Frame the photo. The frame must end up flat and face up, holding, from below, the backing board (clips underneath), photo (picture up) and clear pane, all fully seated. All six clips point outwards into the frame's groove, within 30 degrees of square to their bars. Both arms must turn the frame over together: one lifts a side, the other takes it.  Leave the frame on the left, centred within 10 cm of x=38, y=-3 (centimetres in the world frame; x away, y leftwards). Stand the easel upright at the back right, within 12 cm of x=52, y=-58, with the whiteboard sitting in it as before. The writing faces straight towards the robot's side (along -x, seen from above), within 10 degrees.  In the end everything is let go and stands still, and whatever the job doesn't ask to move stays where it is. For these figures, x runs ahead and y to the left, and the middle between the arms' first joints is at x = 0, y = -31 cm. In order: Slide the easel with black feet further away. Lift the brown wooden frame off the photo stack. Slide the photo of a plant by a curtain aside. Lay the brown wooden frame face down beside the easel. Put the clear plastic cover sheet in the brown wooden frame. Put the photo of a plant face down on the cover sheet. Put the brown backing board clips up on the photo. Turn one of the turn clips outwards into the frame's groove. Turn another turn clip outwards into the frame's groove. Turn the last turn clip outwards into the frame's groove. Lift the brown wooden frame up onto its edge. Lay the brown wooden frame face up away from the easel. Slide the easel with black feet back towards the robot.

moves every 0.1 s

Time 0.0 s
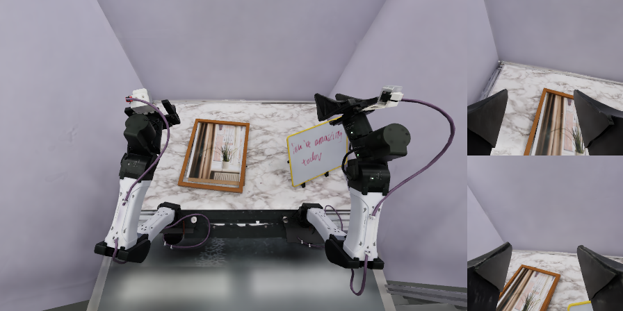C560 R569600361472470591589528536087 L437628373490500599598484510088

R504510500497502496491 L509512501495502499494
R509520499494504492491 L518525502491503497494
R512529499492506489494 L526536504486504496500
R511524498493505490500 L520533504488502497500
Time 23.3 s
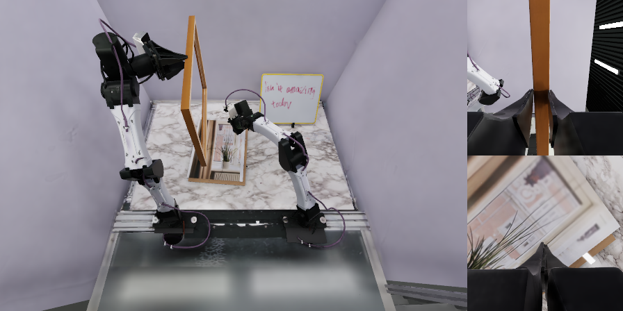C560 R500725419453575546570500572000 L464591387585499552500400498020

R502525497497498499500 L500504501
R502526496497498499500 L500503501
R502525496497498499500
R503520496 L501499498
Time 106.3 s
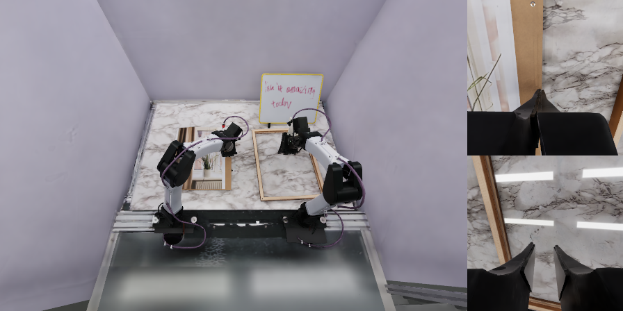C560 R561720381477587543597526500026 L497731385511590543599486503000

R468501501498505493500 L483451536511502496500
R470500502500506493500 L481452536511503497500
R472500502501507492500 L480456534510504498500
R464500504502507490500 L474456538509504499500
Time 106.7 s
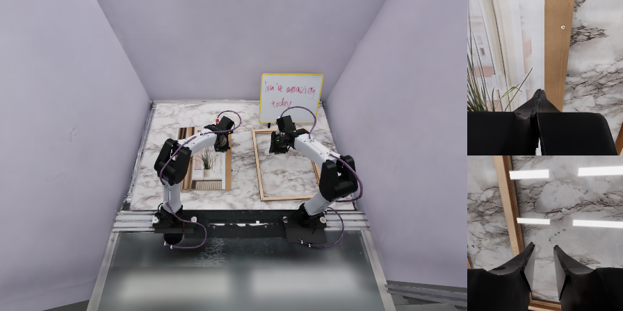C560 R550720382482589542598520501026 L488728390509591541599489502000

R470501502502505492500 L480457536510502498500
R471500502503506492500 L478461536509502499500
R473500503504507492500 L477466533507503500500
R465498505505507491500 L471468537506504501500
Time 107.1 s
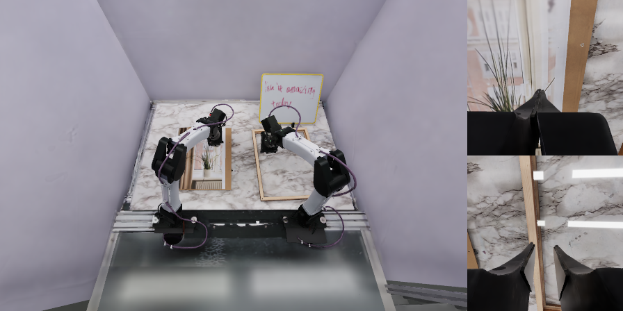C560 R538721383488589544599513501026 L479725397507591541600491502000

R470499503505505493500 L476470534507502500500
R471499502506505493500 L474471533507502500500
R474499503507507493500 L475471533507503500500
R466497507509507492500 L470469539507503500500
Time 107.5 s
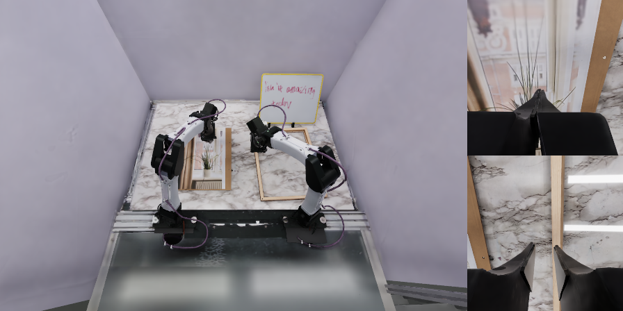C560 R527721384492588548600508502026 L470724402505593538600494501000

R471497504508506494500 L475470536508502500500
R471498503509506495500 L473471532507502501500
R473498505510507495500 L472471529505504501500
R465497508513507495500 L467470533504504501500
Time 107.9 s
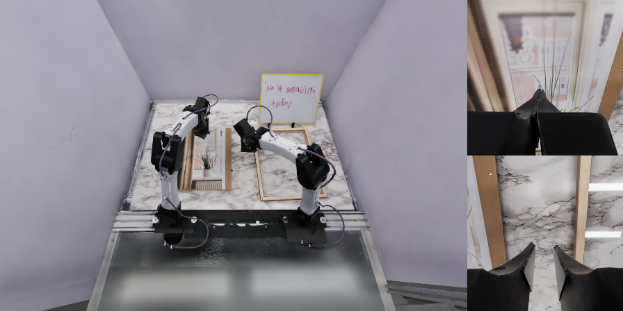C560 R516721386495585553600505502026 L460723409503594535600496501000

R471498506511505495500 L473471530506503501500
R470500503511505496500 L471472528506502501500
R470499506512505498500 L473473526505503501500
R462498509514505499500 L470470533506503500500
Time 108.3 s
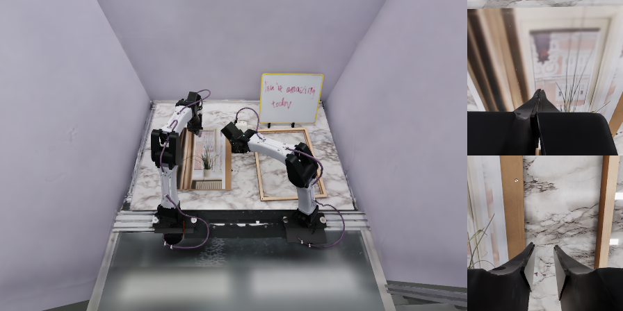C560 R505722387498581559600501502026 L451722414502595531600498500000

R466498506512504499500 L473471531507502500500
R464502503512503500500 L469472528506501500500
R466505503512502501500 L472472526506502501500
R467506504512502501500 L474471527507502500500
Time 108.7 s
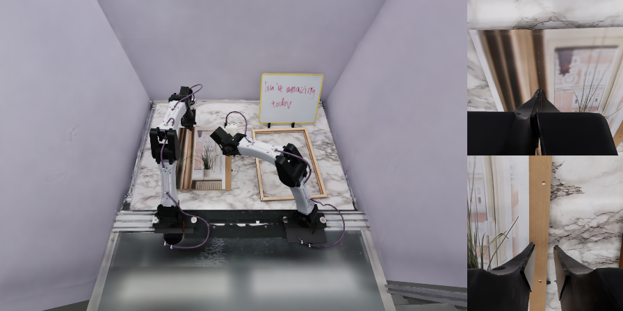C560 R495725386497577564600500504026 L442721420501595530600499500000

R476503503510503501500 L474473525506502501500
R486497504508504501500 L476473521505502500500
R494491505508505502500 L480473519506502500500
R497489506507505502500 L486474513506502500500
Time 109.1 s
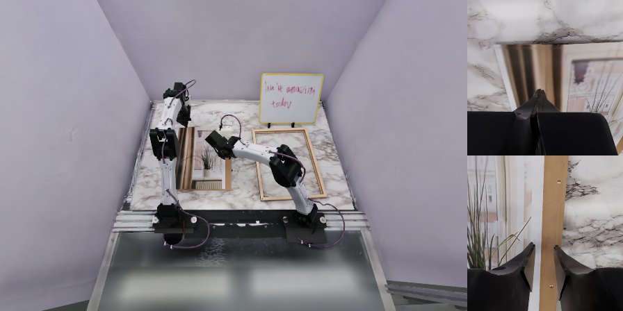C560 R490727386497576565600499505026 L435721425501596528600499500000

R498491505507504502500 L490474512507501500500
R498492504506504502500 L493473516509501500500
R498492503505503502500 L493472520511501500500
R498494501504502501500 L491473520511500500500
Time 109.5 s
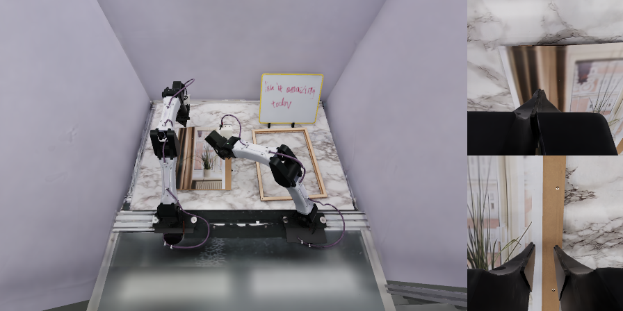C560 R490726388498573569600500502026 L434720426501596527600499499000

R499496499 L490473519511500500500
R500497499 L490473519511500500500
R501498499 L491473517511500500500
R502499499 L494474515510500500500
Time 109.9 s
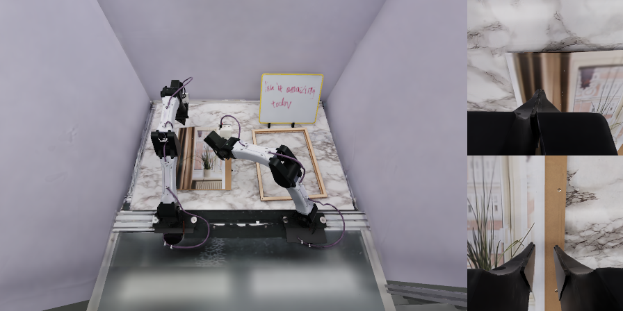C560 R489725388498571570600501502026 L432720429501596529600499499000

R502500499 L495475512510500500500
R502500499 L496474512510500500500
R502500499 L496474511510500500500
R502500499 L496470513511500500500
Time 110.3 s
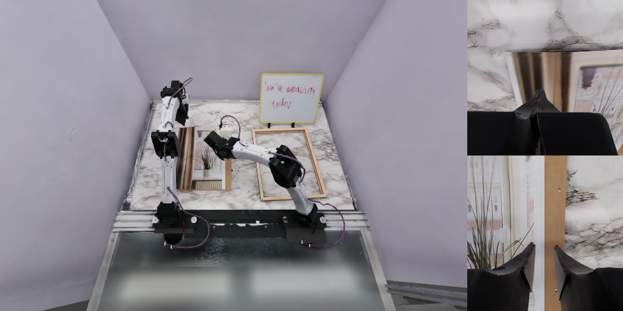C560 R489726388498571570600500502026 L432721428501596528600499499000

R502499499 L496470513511500500500
R501498499 L496470513511500501500
R501498500 L498477510509500501500
R501498500 L499484506506500501500
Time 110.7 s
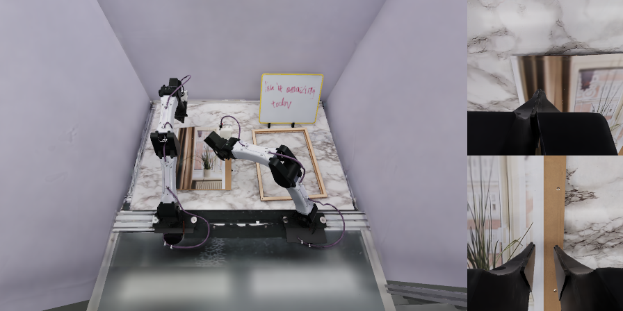C560 R490726387499572570600500502026 L431717431501594533600499499000

R500497500 L500486504505500500500
R500497500 L500488503504500500500
R500497500 L500494501
hold
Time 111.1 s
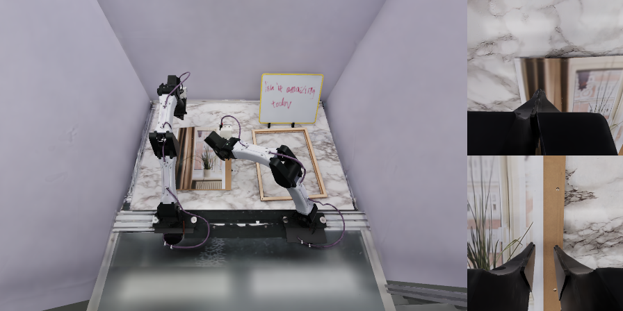C560 R490725387498571570600500502026 L431712432501592538600499499000

L500505498
L500505499
L500503499
hold
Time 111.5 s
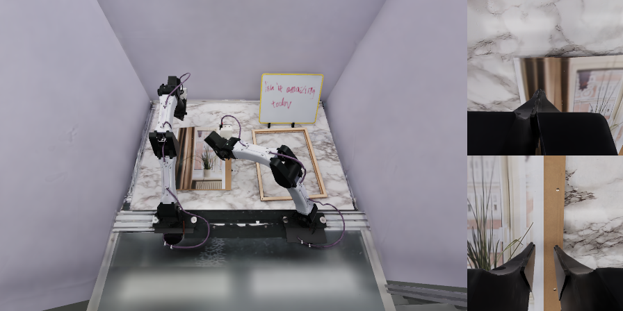C560 R490725387498571570600501502026 L431713432501593537600499499000

hold
R496509500
R493517501500500501500
R493517501
R494524501
R496529499
R497533498498500498500
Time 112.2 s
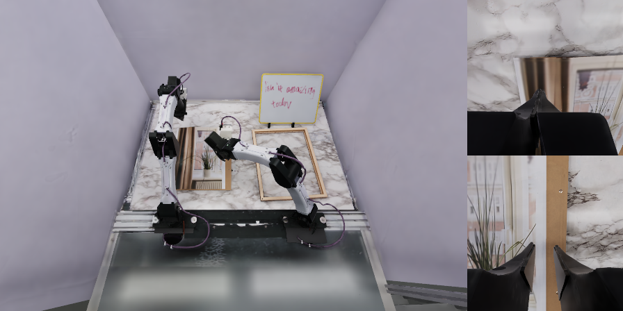C560 R489726388497570571600503502026 L431714432501593537600499499000

R497531498498500498500
R496530498498500498500
R497532498498500497500
R498534497497500497500
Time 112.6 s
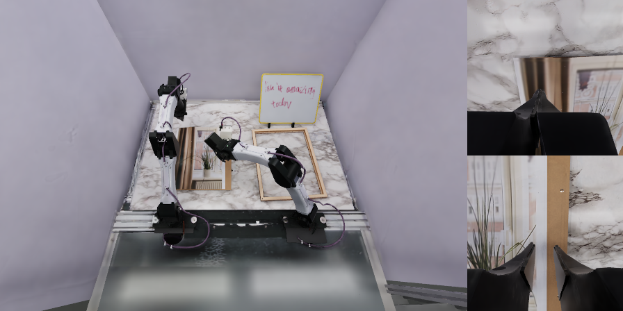C560 R488728388497570571600503502026 L431714432501593537600499499000

R499535497497500496500
R500535496497500496500
R500533496497500497500
R500530496498500497500
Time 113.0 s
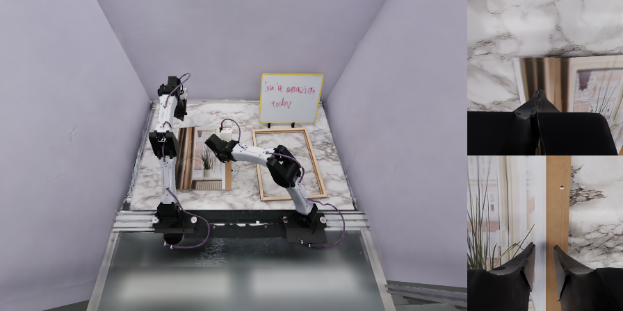C560 R489731388497570571600502502026 L431714432501593537600499499000

R499527497498500497500
R498524497498500498492
R498524497498500497492
R498524497498500497488
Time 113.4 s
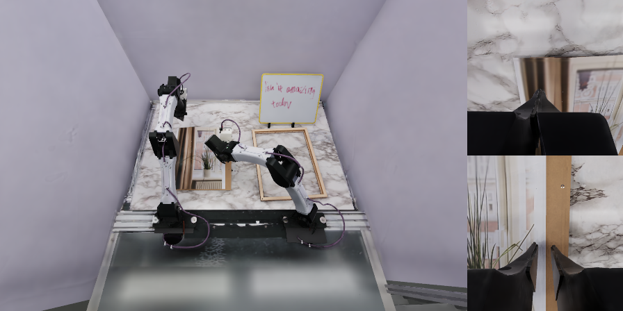C560 R489733388498571571600502502018 L431714432501593537600499499000

R499522497498500497493
R499513497498500499491
R498503498499500500495
R499503498499500500489
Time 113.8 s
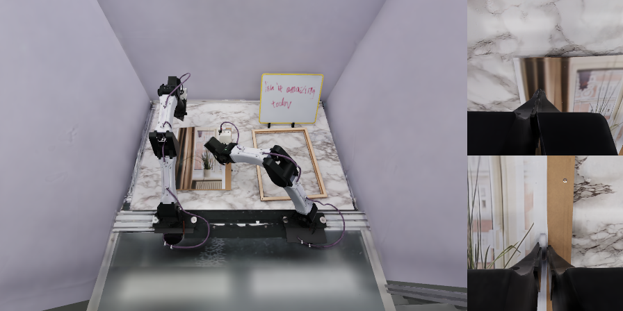C560 R489736388499571570600500502009 L431714432501593537600499499000

R500503498499500499491
R500503498499500499493
R500503498499500499493
R500503498499500500493
R500503499
R500503499
R500503499
R500503499
R500502499
R500502499
R500502499
R500502499
R500502499
R501502499
R501502499
R501502499
R501495497
R501489496497499501493
R502473497497499504493
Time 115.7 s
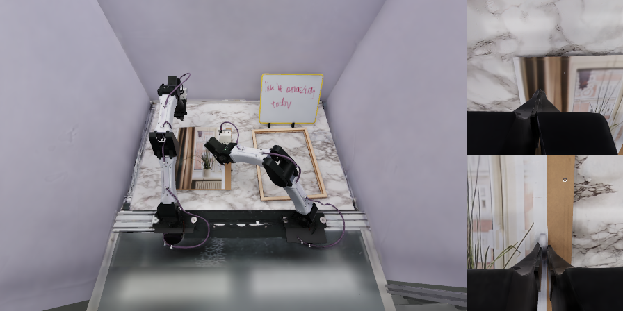C560 R488736387499571570600501501008 L431714432501593537600499499000

R503458497497499507493
R508441498498498510493
R512424499500498514493
R510427502503499513493
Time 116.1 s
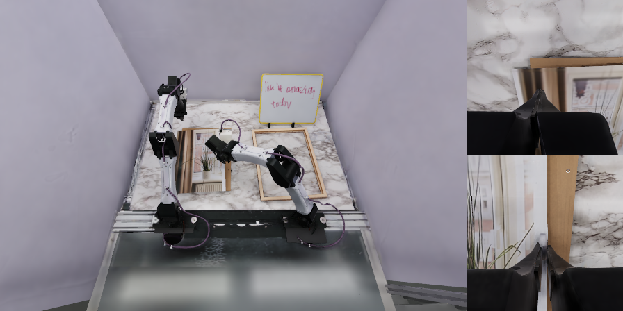C560 R488731383493576564600506504009 L431714432501593537600499499000

R520422505506501514493
R529424504506501512493
R542429498505500510493
R534438502506501509493
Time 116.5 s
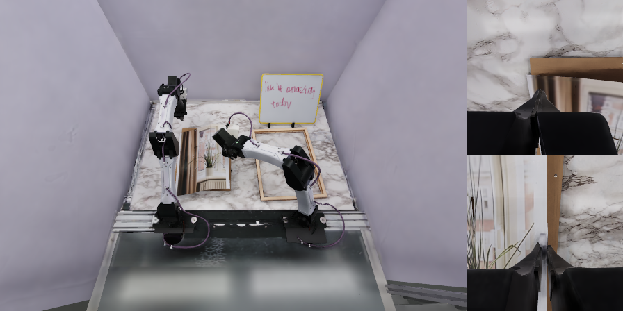C560 R495718381487576563599514504009 L431714432501593537600499499000

R537438500507500509493
R539441497507498507493
R549443492506497506493
R552440494507498505493
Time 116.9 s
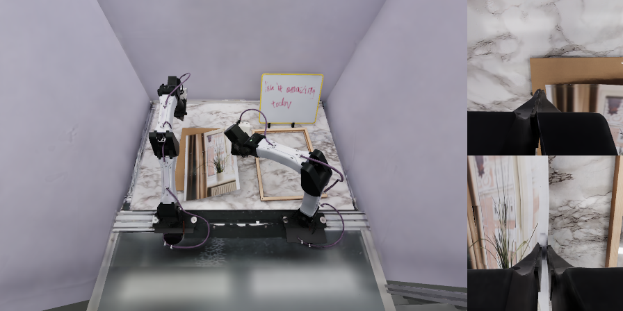C560 R505709378483576562598519504009 L431714432501593537600499499000

R551440496508498505493
R543450498507498504493
R544459498506497502493
R546463498506497501493
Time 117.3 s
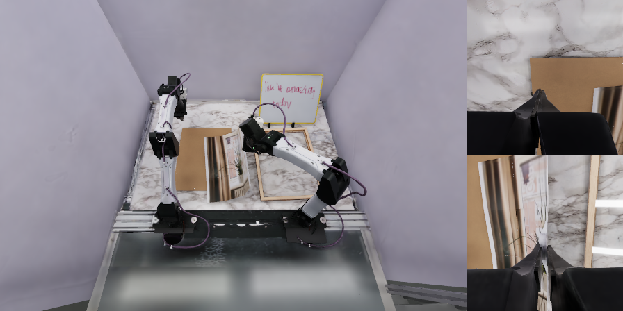C560 R516699377479575563597523505009 L431714432501593537600499499000

R543466498506497500493
R546463499507497500493
R547462500508497500493
R544467501508498499493
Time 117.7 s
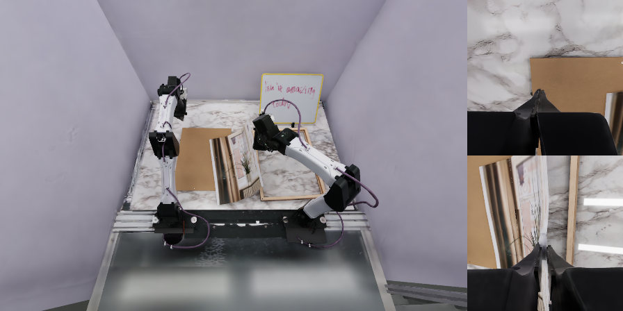C560 R527694376479576562597523506009 L431714432501593537600499499000

R547468501508498499493
R548468500508497498493
R544471500507497498493
R547469499508497498493
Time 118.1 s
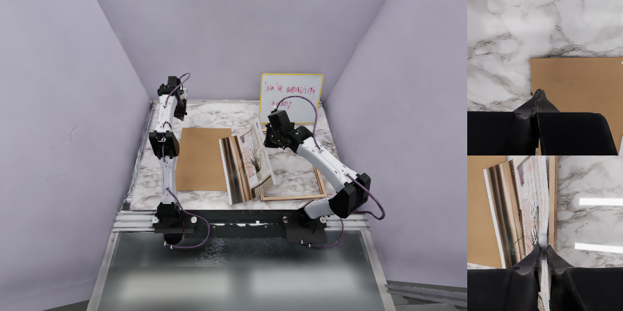C560 R539690377480576562598521505009 L431714432501593537600499499000

R547469498508496498493
R542470498508496498493
R544468498509496498493
R544467498509496497493
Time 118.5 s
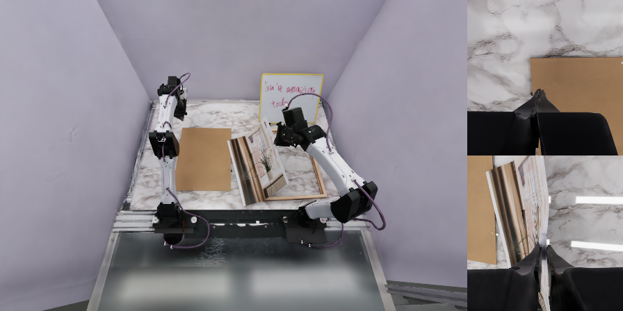C560 R551688376480577560598520506009 L431714432501593537600499499000

R540466500510496498493
R543462501511496497493
R543458501512495497493
R539458501513496497492
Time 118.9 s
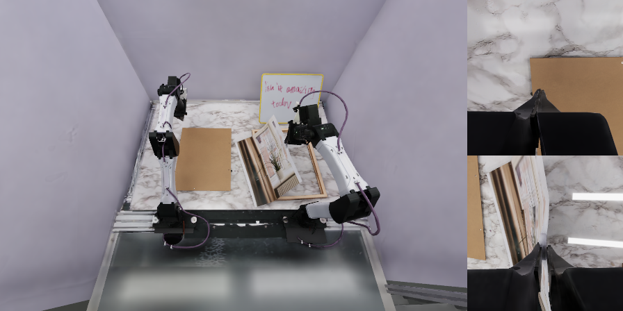C560 R563686377481579559598519505009 L431714432501593537600499499000

R542458501513496496493
R542459500513495495493
R539461500513495495493
R542462501513496494493
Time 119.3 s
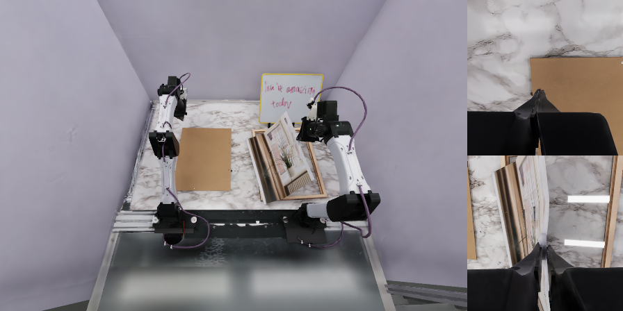C560 R575681378483578560598518505009 L431714432501593537600499499000

R542464501512495494492
R539466501511496494493
R542467503511496493493
R541470502509495491493
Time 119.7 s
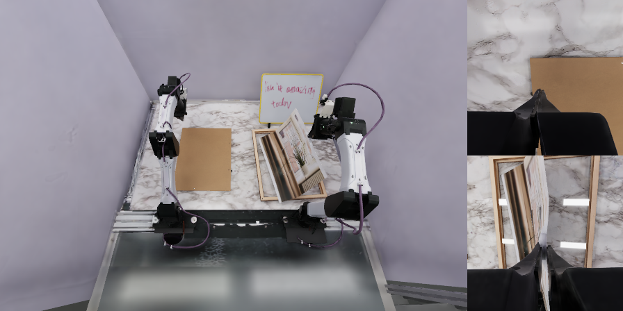C560 R587676378484577562599516505009 L431714432501593537600499499000

R538471501509495492493
R541470501509496491493
R541469500510496490493
R538469500510496490493
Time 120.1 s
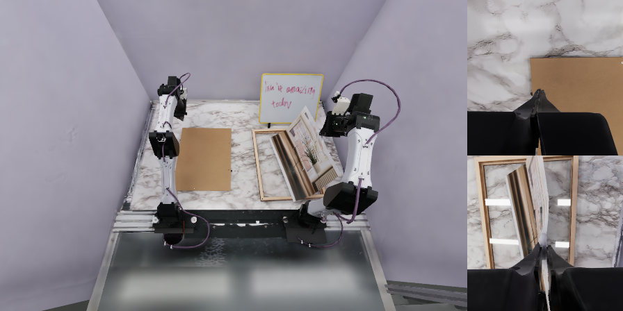C560 R599673379487577563599513504009 L431714432501593537600499499000

R536469500510497490493
R531471500509497490493
R527472500509497491493
R523473499509498491493
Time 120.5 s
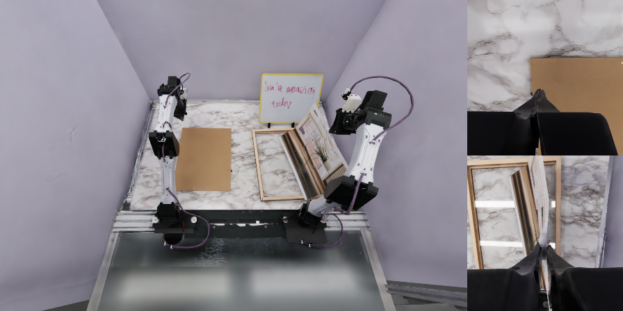C560 R608671381490576564599510504009 L431714432501593537600499499000

R520474498509498492493
R517474498509498492493
R515475498508498492493
R514476498508498492493
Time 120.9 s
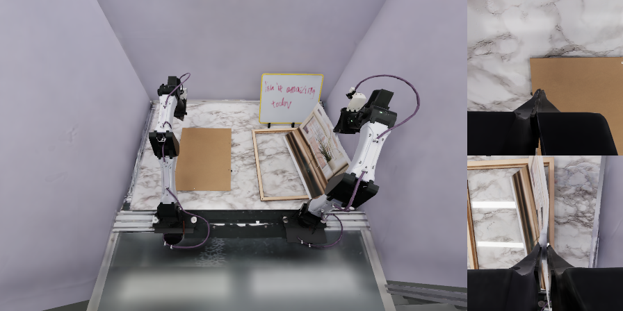C560 R612669381491576564600508504009 L431714432501593537600499499000

R513476498508498492493
R514476497508498492493
R515475498509499492493
R513475498509499492493
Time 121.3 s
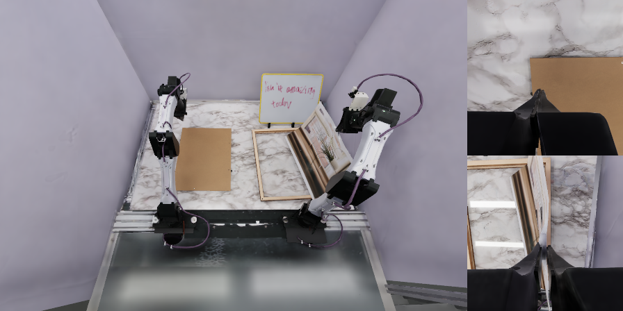C560 R614669381492576564600507504009 L431714432501593537600499499000

R510477497509498493493
R507477497508498493493
R506477497508498493493
R506477498508498493493
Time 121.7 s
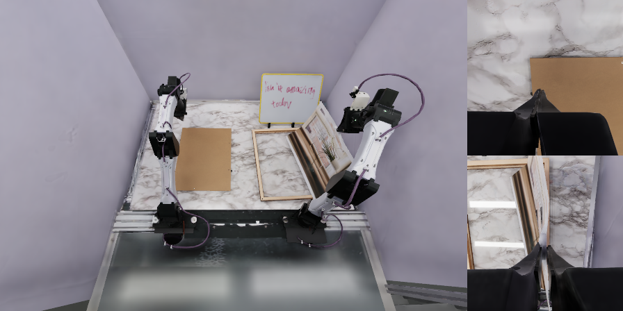C560 R615668381492576564600507505009 L431714432501593537600499499000

R506478498508499493493
R505480498508499494493
R503483497507499495493
R501485498506499496493
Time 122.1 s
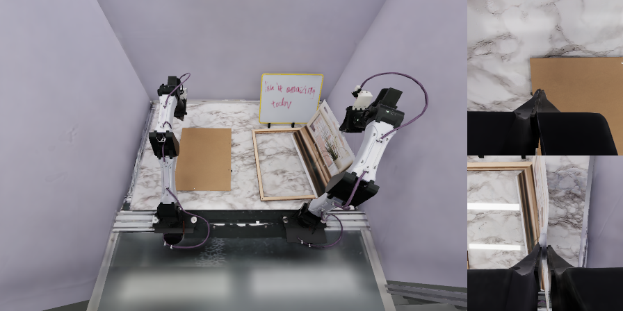C560 R616666380494574567600503506009 L431714432501593537600499499000

R500488500505500497493
R500493502503500498493
R501499503
R501501503
